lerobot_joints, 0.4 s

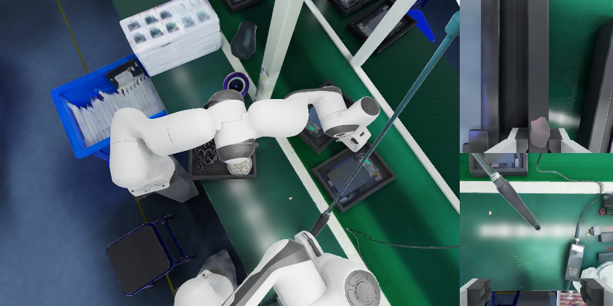R joints 0 -38 0 -158 -1 121 45, 334 -283 308, 2 -1 -100, 1 -100 1, 78. L joints -22 64 7 -56 -8 120 16, 744 39 70, 0 -2 -100, 24 -97 2, 14. Camera 174 -65 1072, 13 24 -96, 89 -46 0
{"right_j1.pos": 0.1, "right_j2.pos": -38.4, "right_j3.pos": -0.1, "right_j4.pos": -158.2, "right_j5.pos": -1.1, "right_j6.pos": 120.8, "right_j7.pos": 44.7, "right_grip.pos": 100, "left_j1.pos": -21.7, "left_j2.pos": 64.1, "left_j3.pos": 6.7, "left_j4.pos": -56.1, "left_j5.pos": -7.9, "left_j6.pos": 120.2, "left_j7.pos": 16.3, "left_grip.pos": 19}

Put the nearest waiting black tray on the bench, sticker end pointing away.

{"right_j1.pos": 0.1, "right_j2.pos": -38.4, "right_j3.pos": -0.1, "right_j4.pos": -158.2, "right_j5.pos": -1.1, "right_j6.pos": 120.8, "right_j7.pos": 44.7, "right_grip.pos": 100, "left_j1.pos": -22.2, "left_j2.pos": 63.1, "left_j3.pos": 7.2, "left_j4.pos": -57.0, "left_j5.pos": -7.1, "left_j6.pos": 119.4, "left_j7.pos": 15.9, "left_grip.pos": 0}
